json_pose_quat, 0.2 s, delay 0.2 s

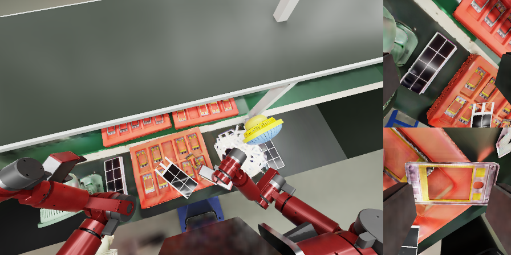R 246 -104 107, 0 0 -100, -67 -75 0, 54. L 419 430 299, 27 1 -96, 64 -75 17, 78. Camera 275 -8 904, 30 -8 -95, -25 -97 0
{"right": {"position": [0.246, -0.104, 0.107], "rotation": [0.001, -0.934, 0.357, -0.002], "gripper": 0.054}, "left": {"position": [0.419, 0.430, 0.299], "rotation": [0.041, 0.927, 0.349, 0.131], "gripper": 0.078}}

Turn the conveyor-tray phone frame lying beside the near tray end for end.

{"right": {"position": [0.245, -0.104, 0.088], "rotation": [0.000, -0.934, 0.357, 0.000], "gripper": 0.022}}
